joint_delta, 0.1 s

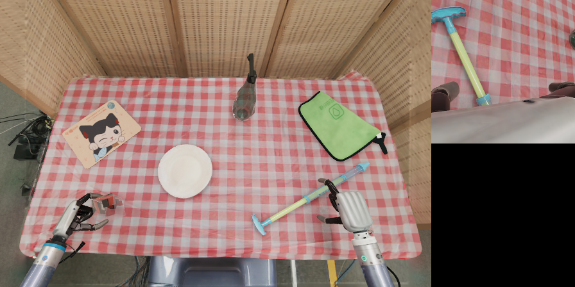R joints 12 -74 0 -87 -87 84 0, 338 -336 151, 34 56 -75, 90 3 42, 101, tips -10 67 137, -17 157 142, -26 79 95, -37 81 73, -56 79 71. L joints 8 -84 -32 -73 118 44 -62, 302 353 85, 31 -92 -23, 94 33 -7, 67, tips 17 80 129, 30 138 140, 29 79 81, 42 79 67, 57 78 57. Camera 242 9 874, 35 -2 -94, 1 -100 3

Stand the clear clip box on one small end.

L474466527585526551447455i500500500
